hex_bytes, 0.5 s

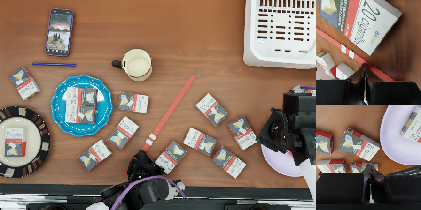R 274 752 -36, 3 99 12, 86 4 -50, 0. L -67 828 -93, 29 85 44, -24 51 -83, 0. Camera 844, -2 100 8, 100 2 0

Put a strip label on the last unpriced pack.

6314F97DB81181481DFFF800800800800800800FFF
